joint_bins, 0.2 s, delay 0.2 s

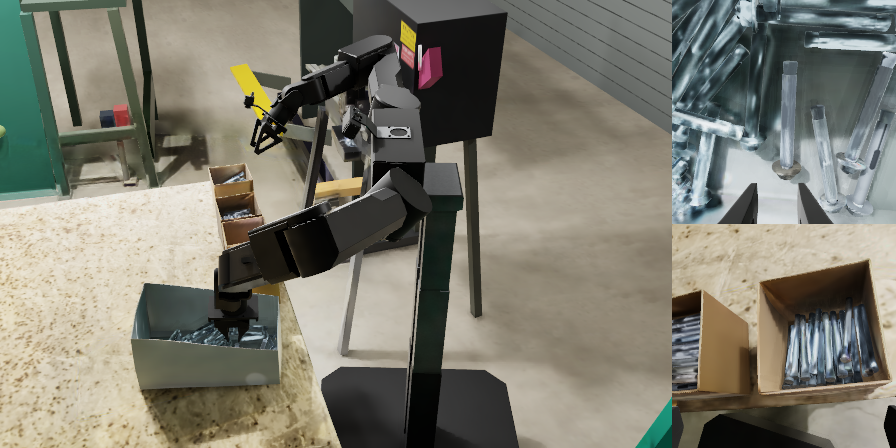R joints -103 86 106 -131 -110 -29 36, 475 -296 190, 59 37 -72, 24 -93 -29, 99. L joints -51 -121 22 108 64 -34 -35, 454 348 82, 8 -7 -99, -99 -14 -7, 19. Torso joints 60. Base. Camera 196 1556 1203, 3 -83 -56, -100 -3 0

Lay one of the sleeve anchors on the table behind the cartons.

128 128 128 128 128 128 128 253 125 131 129 130 124 134 130 48 128 128 128 128
